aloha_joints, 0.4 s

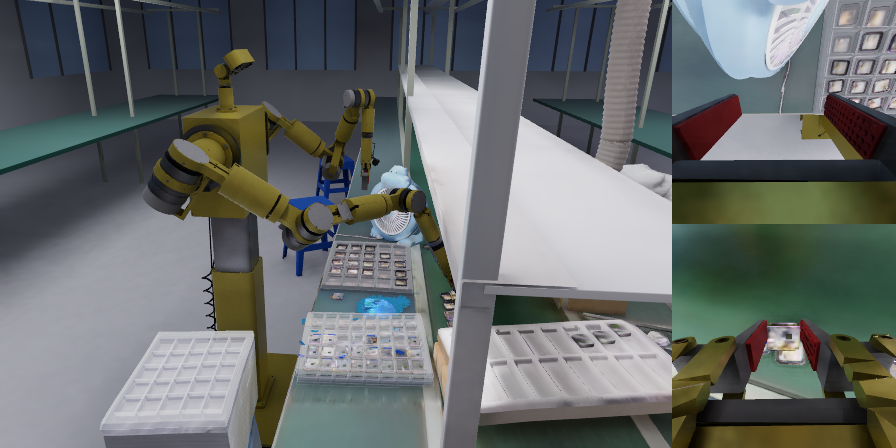R joints -36 100 -147 44 30 -60 -146, 718 -109 52, 42 24 -88, 26 -96 -14, 36. L joints -138 -71 116 -116 -59 143 -57, 406 426 218, -2 0 -100, -1 -100 0, 83. Camera 492 -1495 761, -10 93 -34, 99 11 0
[-2.404, -1.247, 2.023, -2.017, -1.029, 2.490, -0.995, 1.00, -0.623, 1.754, -2.560, 0.767, 0.527, -1.042, -2.548, 0.44]

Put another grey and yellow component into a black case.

[-2.404, -1.247, 2.023, -2.017, -1.029, 2.490, -0.995, 1.00, -0.665, 1.724, -2.573, 0.833, 0.501, -1.054, -2.516, 0.38]
